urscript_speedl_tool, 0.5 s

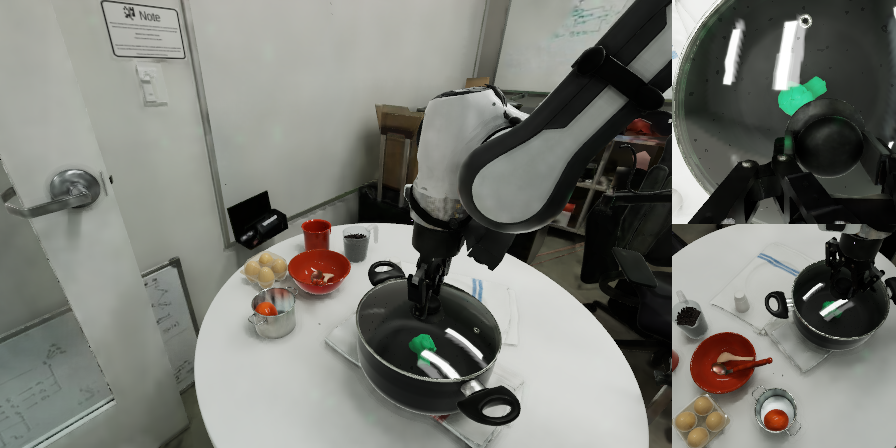R 158 377 436, 2 100 0, -61 1 -79, 47. Camera 533, 0 46 89, 100 -1 0

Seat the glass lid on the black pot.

speedl(in_tool([0.000, 0.000, 0.001, 0.00, -0.01, 0.00]), a=5)
rq_move(233)
